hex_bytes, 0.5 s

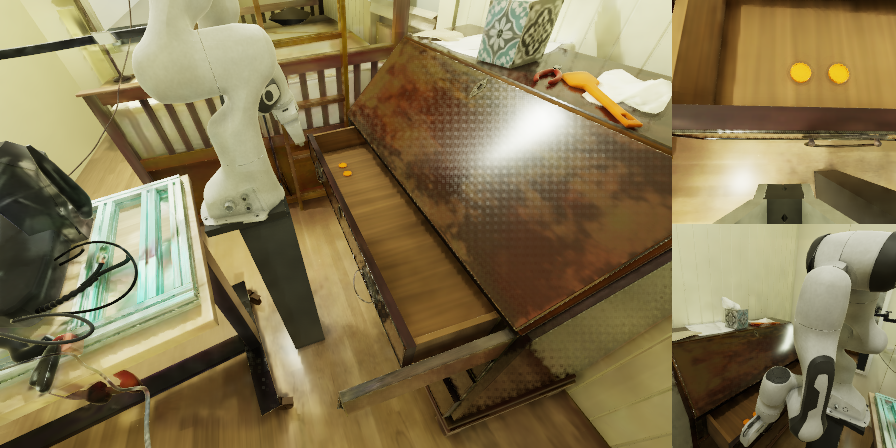R -173 493 935, 25 97 0, 28 -7 -96, 0. Camera 772, -6 70 71, 100 9 0

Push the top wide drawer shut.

7737A0A936C8B03768FFF
